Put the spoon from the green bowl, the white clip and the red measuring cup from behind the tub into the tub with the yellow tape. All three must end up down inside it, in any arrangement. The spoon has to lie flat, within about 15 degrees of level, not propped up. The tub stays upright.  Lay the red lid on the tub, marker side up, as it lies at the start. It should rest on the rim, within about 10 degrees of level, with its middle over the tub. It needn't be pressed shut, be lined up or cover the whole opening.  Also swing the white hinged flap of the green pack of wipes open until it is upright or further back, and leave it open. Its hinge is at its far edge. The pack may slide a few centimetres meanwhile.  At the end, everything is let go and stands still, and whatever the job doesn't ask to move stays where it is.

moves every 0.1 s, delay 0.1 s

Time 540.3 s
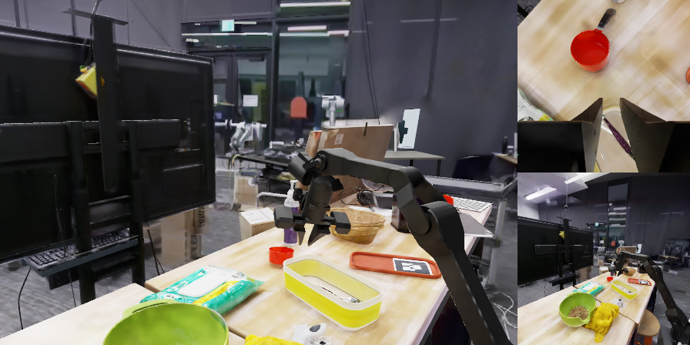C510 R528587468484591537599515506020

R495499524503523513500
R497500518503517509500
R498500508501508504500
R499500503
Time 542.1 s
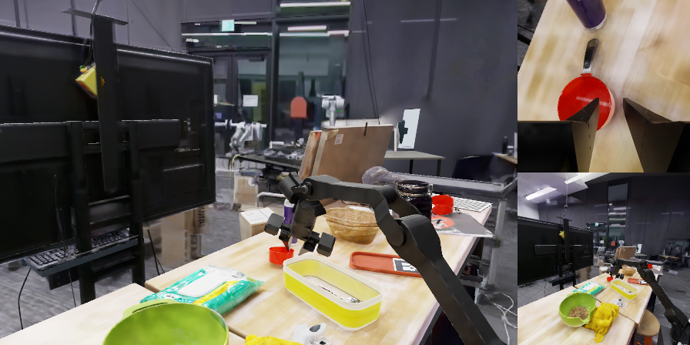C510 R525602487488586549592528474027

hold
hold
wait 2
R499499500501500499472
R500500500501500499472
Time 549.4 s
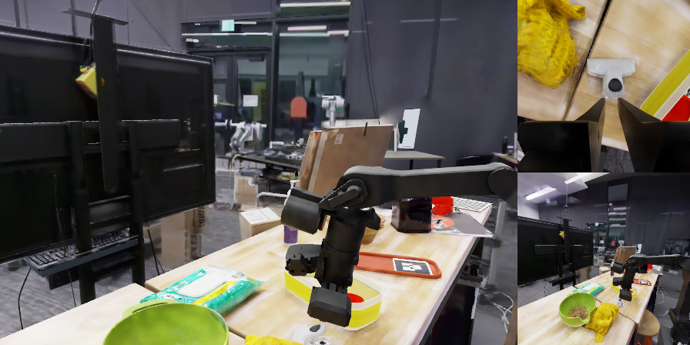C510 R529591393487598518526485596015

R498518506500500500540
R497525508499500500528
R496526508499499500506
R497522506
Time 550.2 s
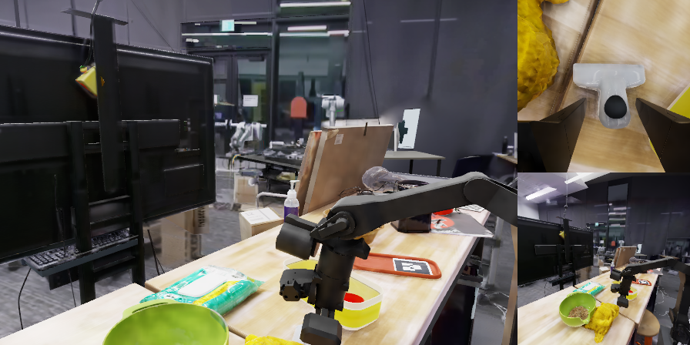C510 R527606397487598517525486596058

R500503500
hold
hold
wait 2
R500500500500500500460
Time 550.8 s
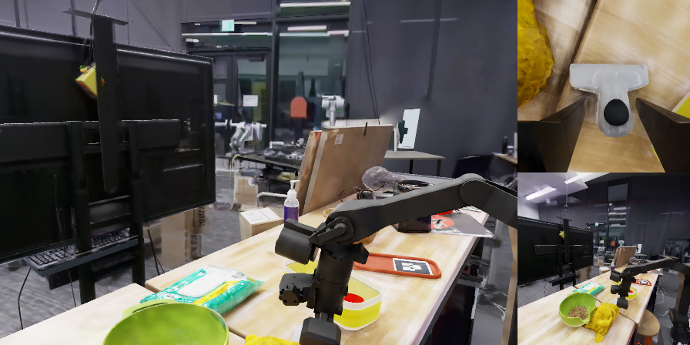C510 R527607397488598517525486596058

R500500500501500500460
R500500500500500500460
R500500500500500500471
R499499500500500500472
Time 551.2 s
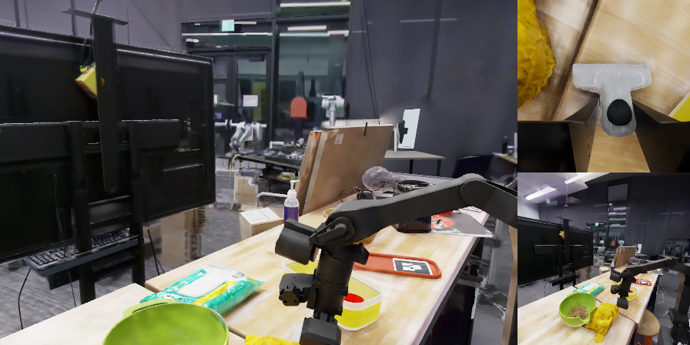C510 R527607397487598518525486596029

R500500500500500500472
R500488500
R500476500
R500462502
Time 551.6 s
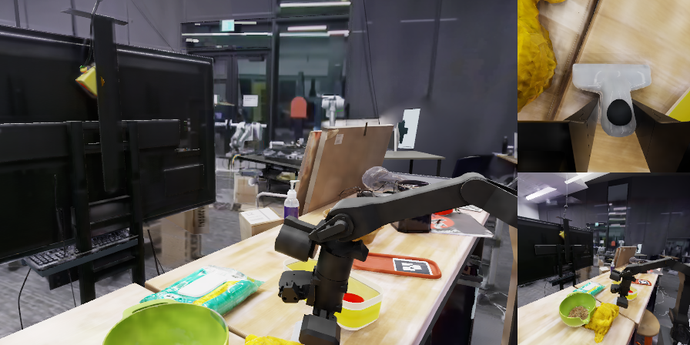C510 R527604397487598518525486596029

R501456504
R500466508500503501490
R500479509500505501490
R500490511498515502490
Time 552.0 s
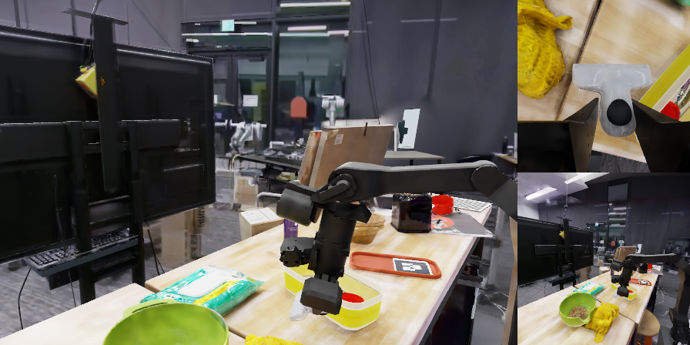C510 R527590399487598518527486595029

R500490512497525504490
R501492519496536506490
R501492525496542507490
R501493531496545507490
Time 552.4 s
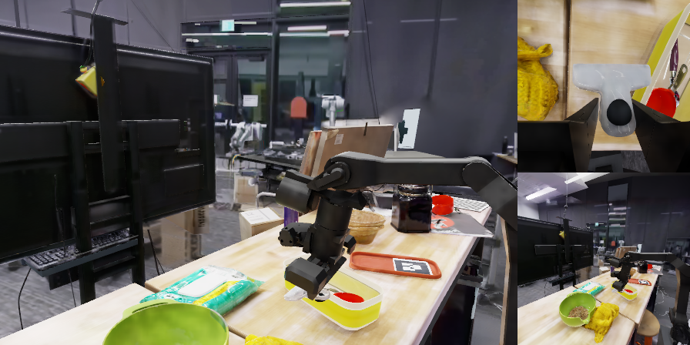C510 R527586405488598519562493578029

R501494532496546508490
R501495533496546509490
R501495534496546509490
R501495534496546509490
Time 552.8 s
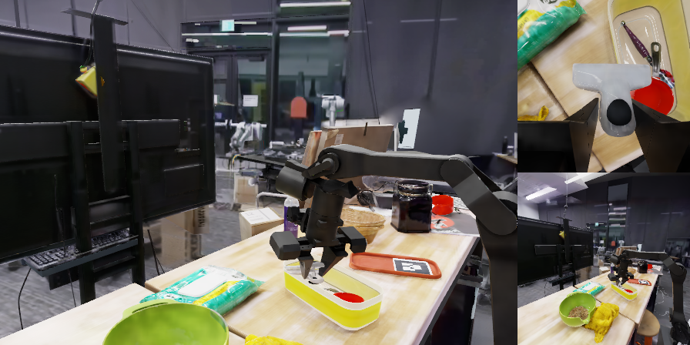C510 R527584419490597521597505526029

R501495533497546509490
R501495533497546509490
R501494535497546509490
R501494533497543509490
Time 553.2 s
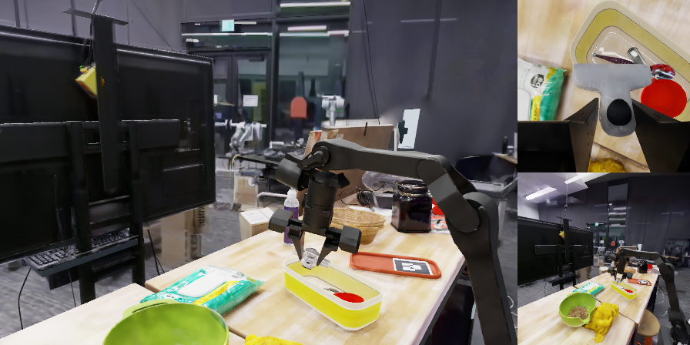C510 R527582432492597523591517462029

R501495530498540508490
R501496523499530506490
R501498516499522505490
R501499508499511502490
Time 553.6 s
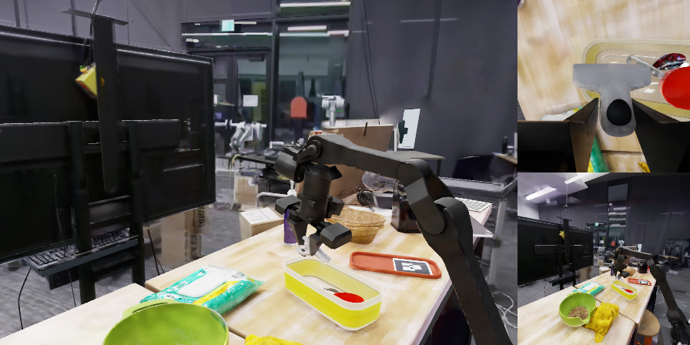C510 R527581443494597524560523423029

R500500503500503501490
hold
hold
hold
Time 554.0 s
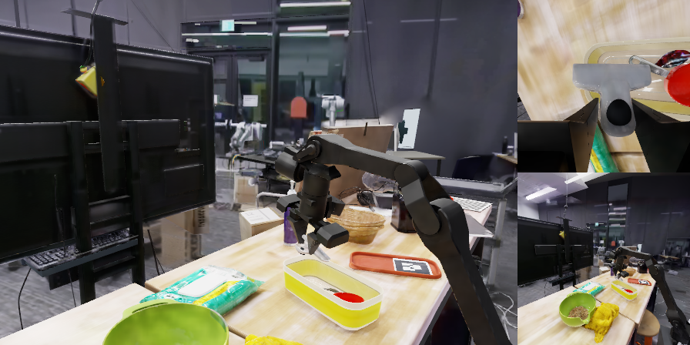C510 R527581445494597524555524420029

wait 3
R500512499496500497490
R500525498492500494490
R501533498491500492490
R501533498491499493490
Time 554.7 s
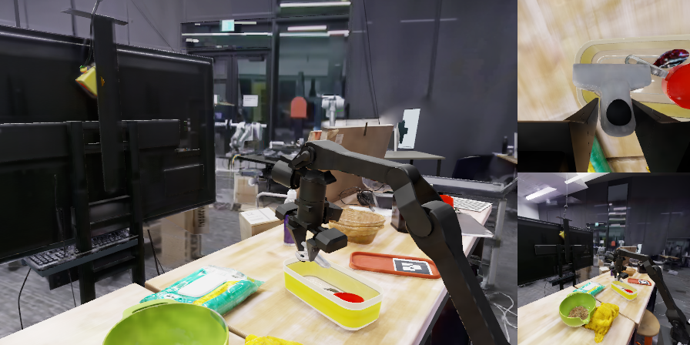C510 R527587444499598518556516419029

R500527498495499496490
R500521499
R500517500
R500516501
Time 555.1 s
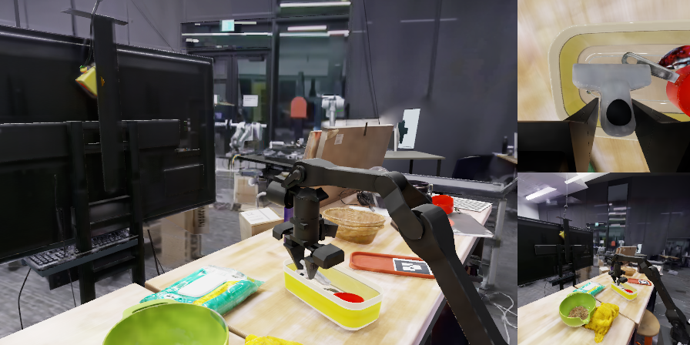C510 R527597444504599512557508418029

R500510500
R501503500
hold
hold
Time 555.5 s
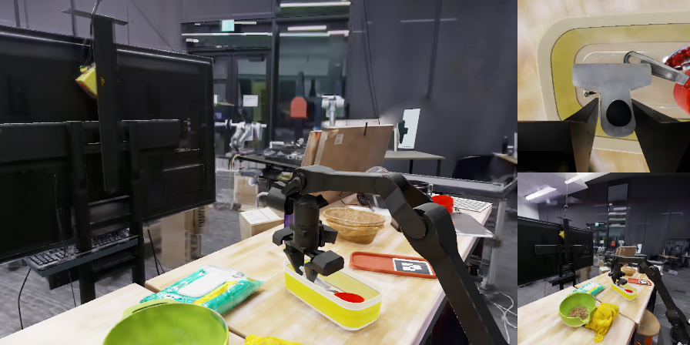C510 R527600444503599513557509418029

hold
R500501500500500500516
R500501500500500500516
R500501500499500499515
hold
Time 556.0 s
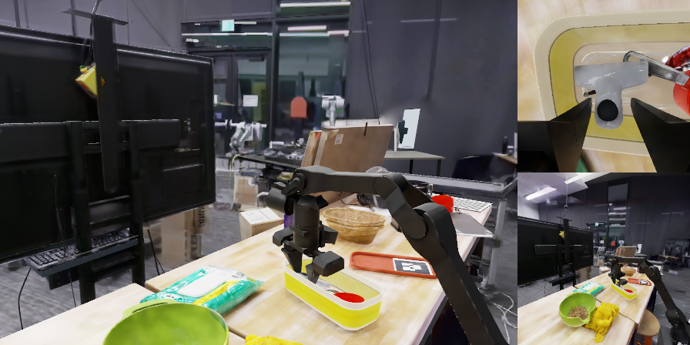C510 R527601444504599512557508418045

hold
hold
hold
R500487500501500501500
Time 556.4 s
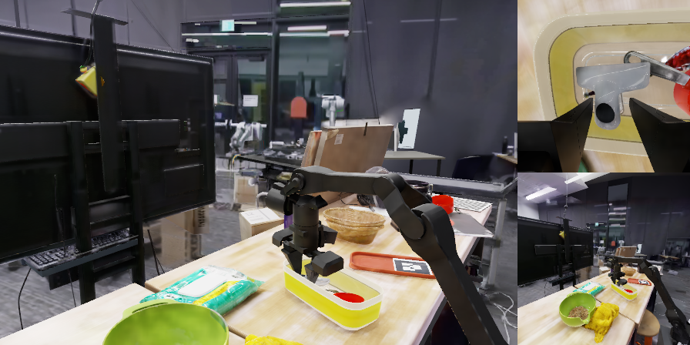C510 R527601444504599512557507418043

R500474500
R504464501504500503500
R508461503506500505500
R523473508505496501500
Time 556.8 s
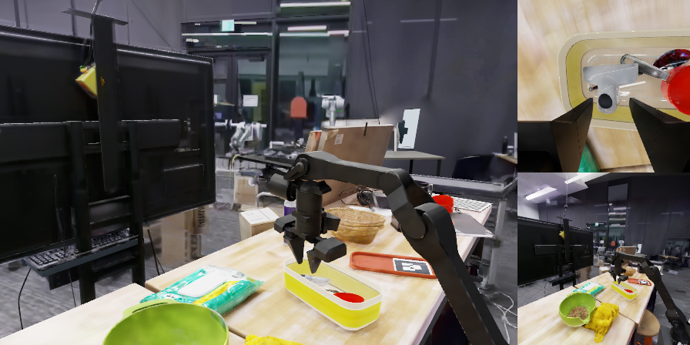C510 R528590444501599515557512418043

R537484511502491497500
R553499515499488493500
R563505518497487492500
R567508520499487494500
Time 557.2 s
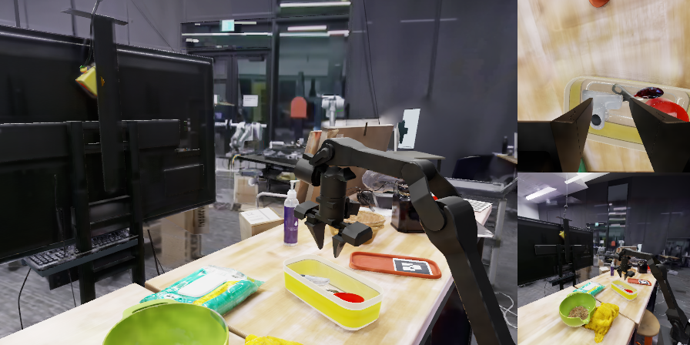C510 R544585449503598517567511426043

R567508520501487496500
R566507520502487497500
R566507519502487496500
R566506519502487496500
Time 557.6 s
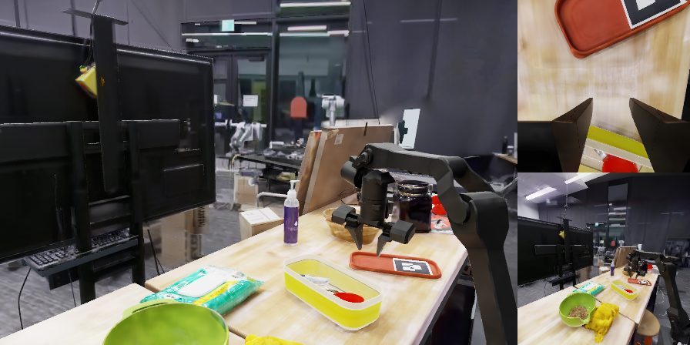C510 R571588457505598518579507439043

R566506520502487496500
R567507520501486496500
R567508520500485496500
R562506518500486496500
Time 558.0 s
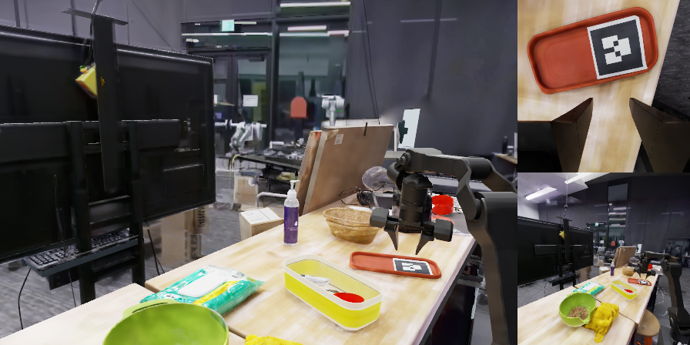C510 R598591466507598521590504456043

R559506517500487496500
R544504514501489497500
R532503510500492498500
R515501505500496499500
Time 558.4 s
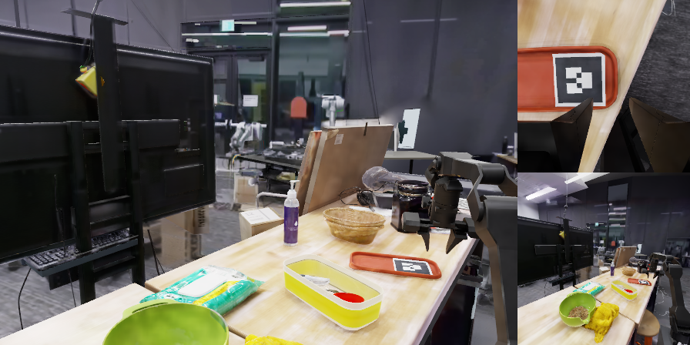C510 R619593472507597523596500471043

R505500501
hold
hold
hold
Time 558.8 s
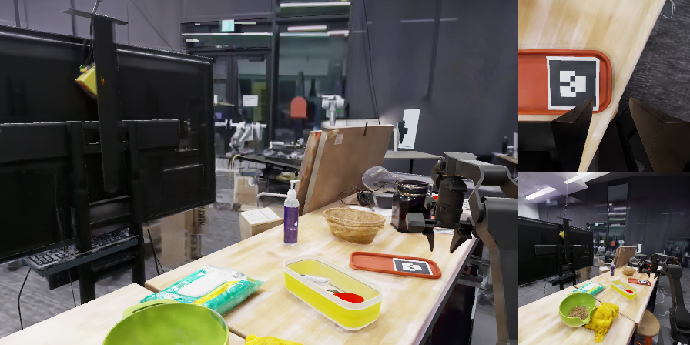C510 R622593472507597522596499474043

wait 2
R502509503500500500483
R503517506500500500483
R503524508500499500494
R503525509500499500507
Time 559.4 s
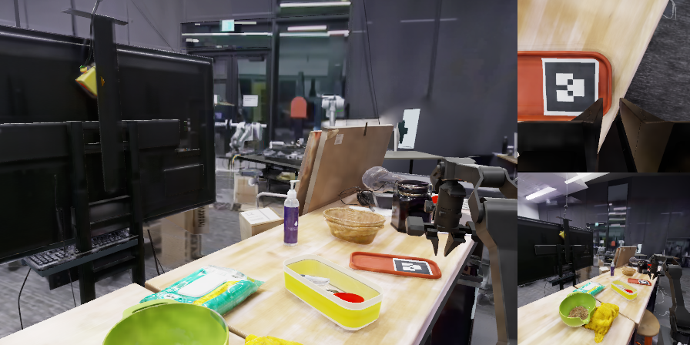C510 R622598474507597523596499474024

R503521507
R503517505
R501514504
R501513504
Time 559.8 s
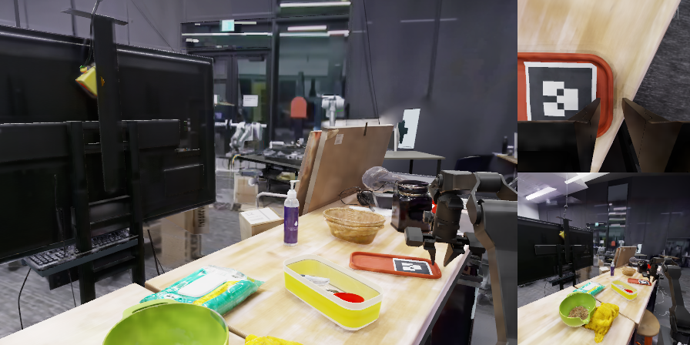C510 R623606477507597523597499474025

R501508501
R500504500
hold
hold
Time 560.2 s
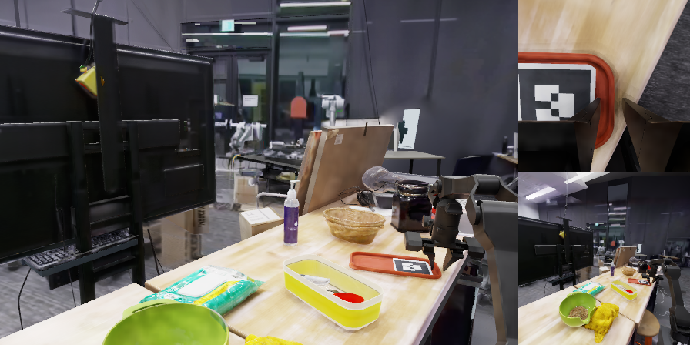C510 R623608477507597523597499474025

hold
R499500500500500500475
R500500500500500500475
R500501499500500500489
R500501500500500500493
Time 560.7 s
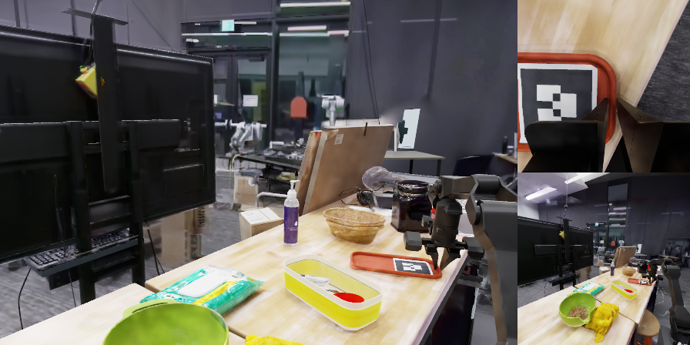C510 R623608477507597523597500474008

R500500500500500500493
R500499500500500500493
R500488500
R501477500
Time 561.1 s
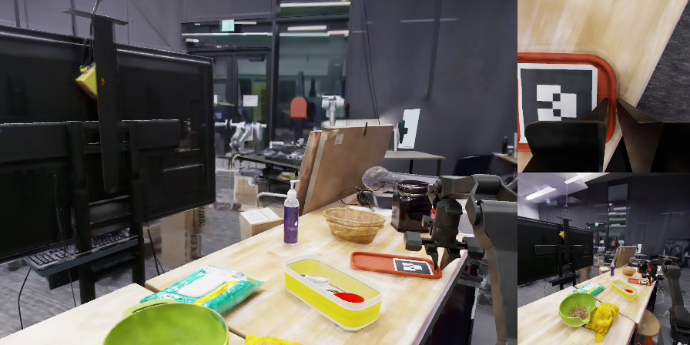C510 R623608477507597523597500474008

R498463499
R496456497
R487462487500506500493
R479471480500511500493
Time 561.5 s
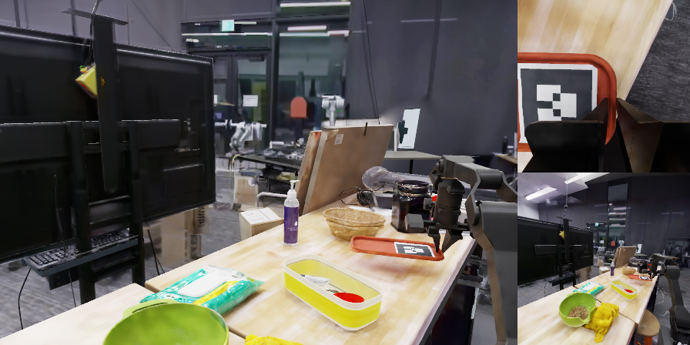C510 R622594476507597523596499473008

R466486469499516501493
R459493460500519501493
R454498455500521501493
R454497455500520500493
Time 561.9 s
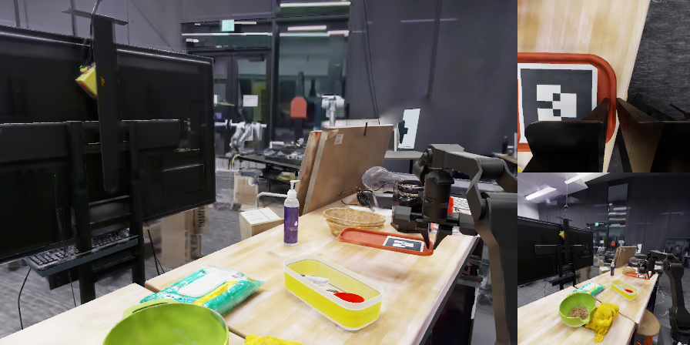C510 R608588463511597520588500452008

R453497454499518500493
R453497454500517500493
R453497454500516500493
R453497454499514500493
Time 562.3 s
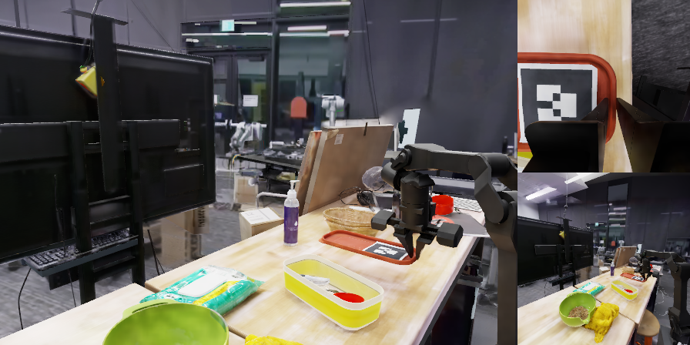C510 R589587444517597516573499432008

R453497454499512500493
R454497454500510500493
R454497456501508501493
R456497457502507502493
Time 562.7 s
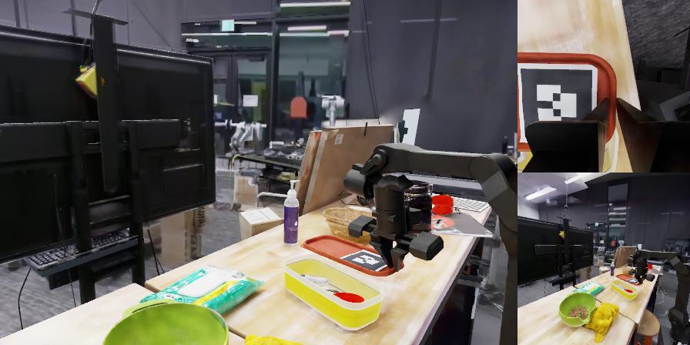C510 R570585426519597514562499422008

R464499465503505502493
R472501472503503502493
R484506484499501500493
R493511492496501498493
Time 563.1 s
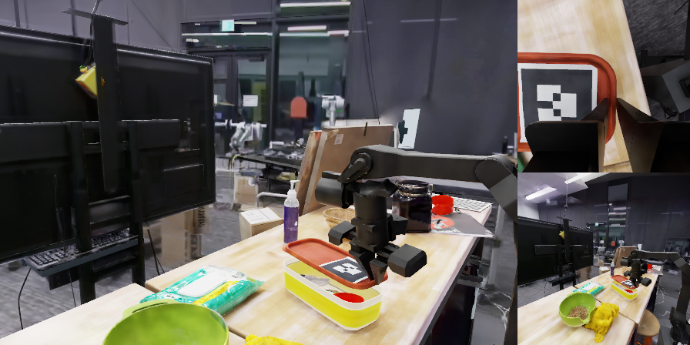C510 R557585413518597516557503418008

R499508498497500497493
R499503499
hold
hold
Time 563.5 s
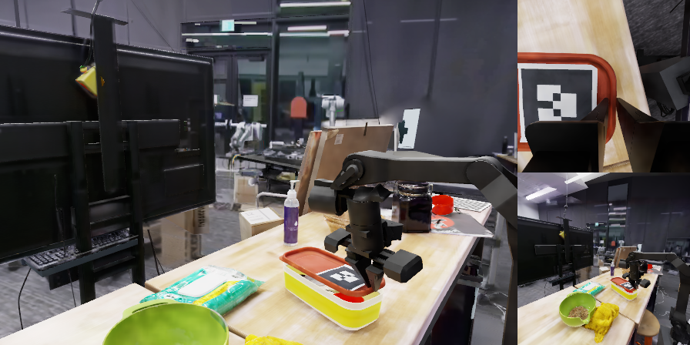C510 R556588411520597513558498418008

hold
R500502500
R500503500
R500504500
R500504500
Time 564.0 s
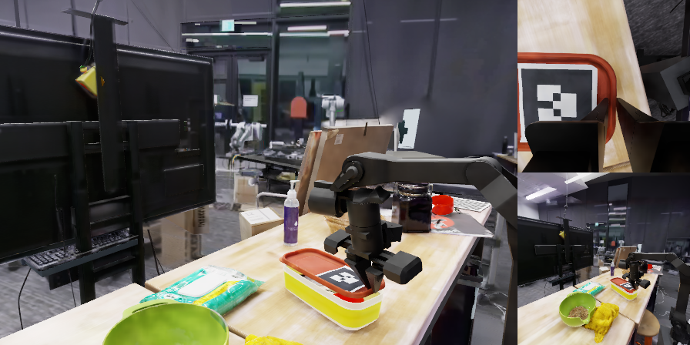C510 R556589411521597512558498418008

R501504500
R501503501500501501493
R500503500
R500504500
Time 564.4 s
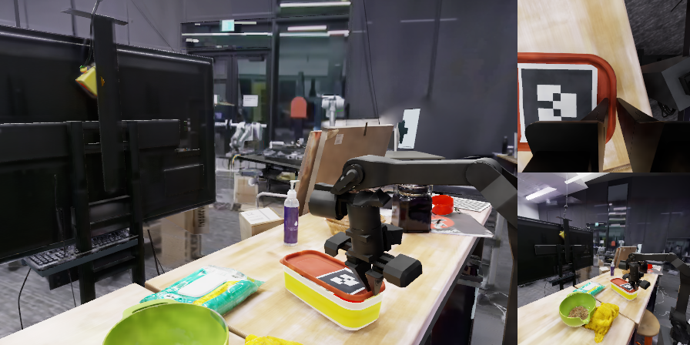C510 R556590412520597512557499418008

R500504500
R500504500
R500503499
R501503500
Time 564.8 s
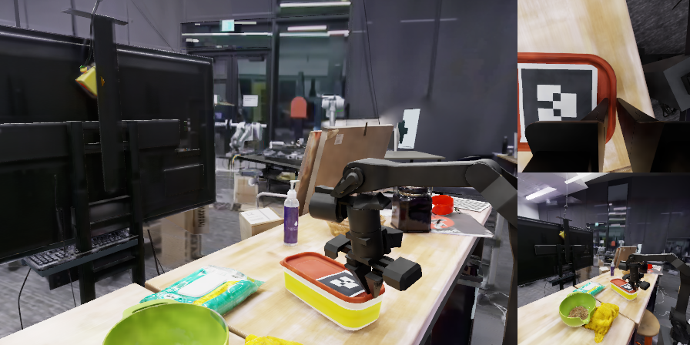C510 R556591412520597512557499418008

R501504500
R500503499
hold
hold
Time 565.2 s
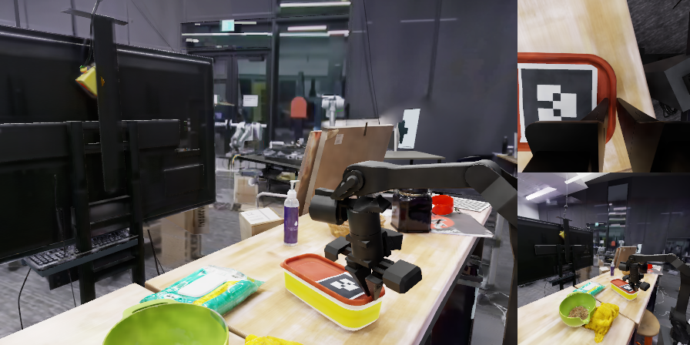C510 R556593411520597512557499418008

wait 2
R500500500500500500517
R501500500500500499517
R500500500500500500515
hold
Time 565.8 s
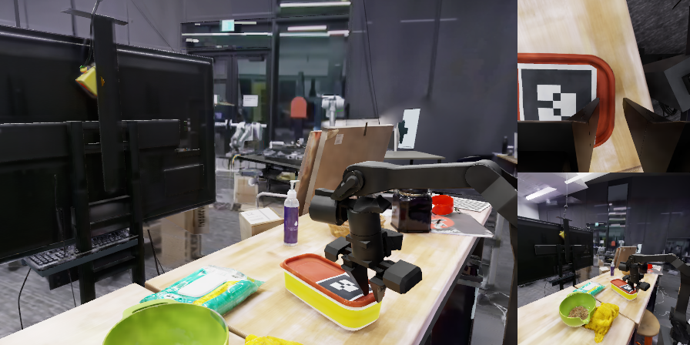C510 R556593411520597512557499418025

hold
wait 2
R500488501503500502500
R500476501506500504500
R496469501507500506500
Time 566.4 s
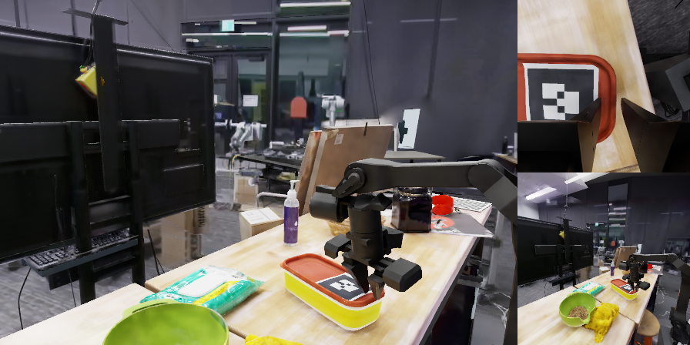C510 R556590412518597515557502418023

R492468501507500506500
R490478502506496502500
R490489501504491498500
R484495502505481493500
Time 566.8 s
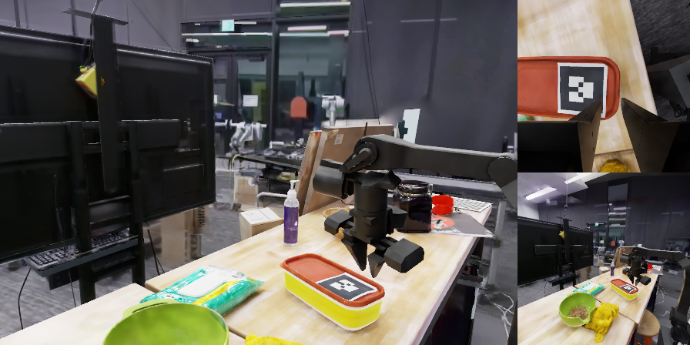C510 R553579412512596524559512420023

R478495503508473490500
R468497505512464492500
R460499505514460496500
R454499505516457501500
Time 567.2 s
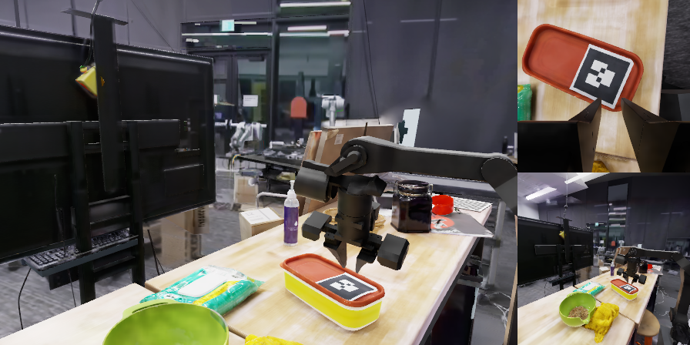C510 R543578413509591540587512453023

R453499505518456504500
R453498505521457504500
R453499505524459503500
R453499505527462501500
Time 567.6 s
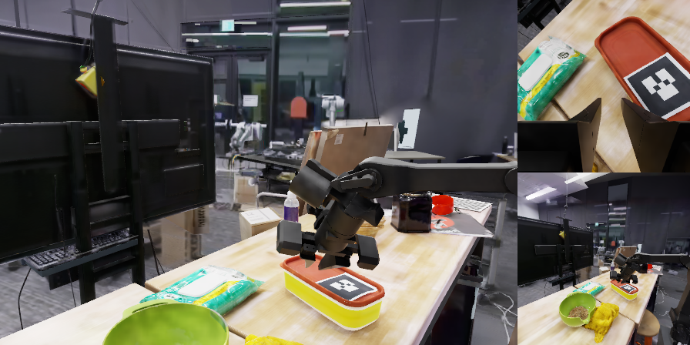C510 R524578415475578558597520515023

R454499505530465499500
R460500505526469500500
R466501505522471501500
R476502504515478502500
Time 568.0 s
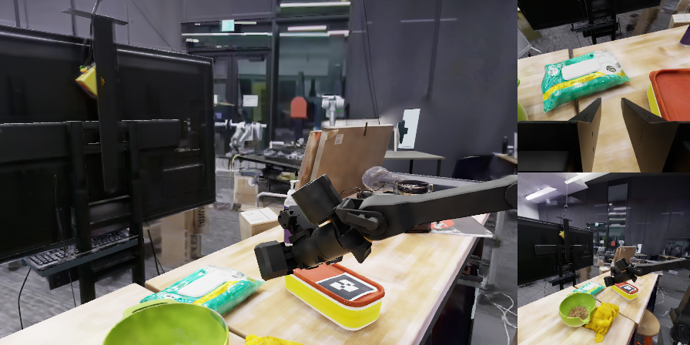C510 R507578417445555563577506563023

R482503502510484502500
R477506506506491503500
R470511510505494505500
R464519516506493507500
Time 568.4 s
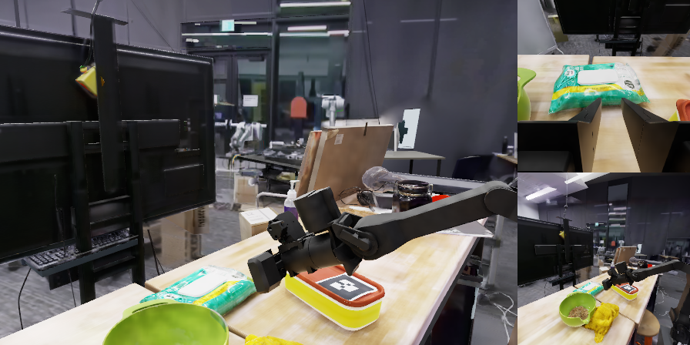C510 R497581419430544557563499578023

R462524520507491509500
R470522518506492507500
R479516512504494505500
R489507507502497503500
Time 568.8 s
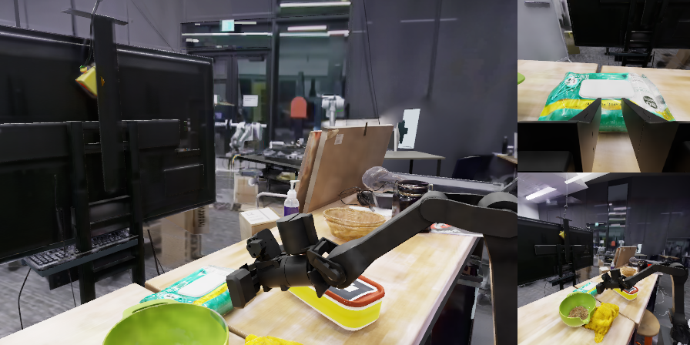C510 R484589425421533552555499584023

R496502502
hold
hold
hold
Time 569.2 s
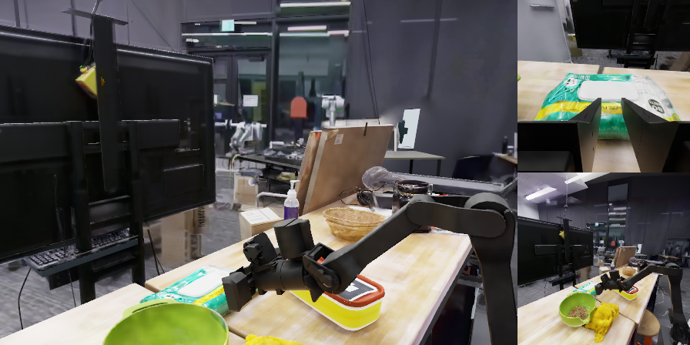C510 R482591426419531551553500585023

R493506505501501500477
R485511509501501501477
R484513509501500501491
R487512507
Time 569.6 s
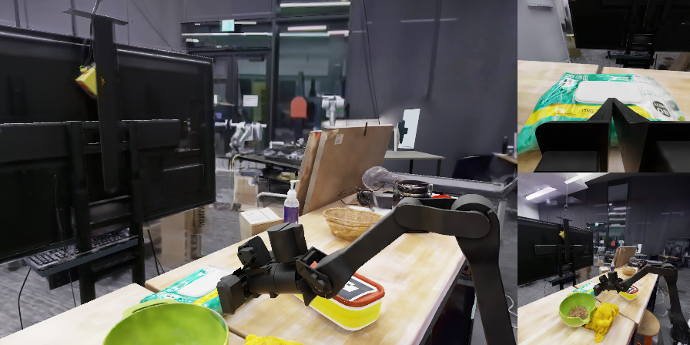C510 R479594429420530552554499584000

R490510506
R492508504
R494506504
R495507504
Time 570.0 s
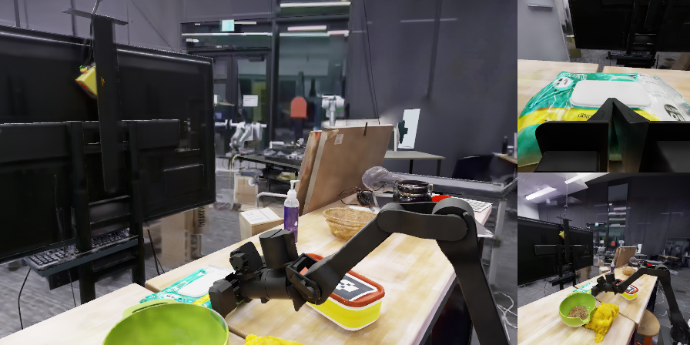C510 R475597431419529552554499584000

R497505502
R500505500
R500505500
R501504501
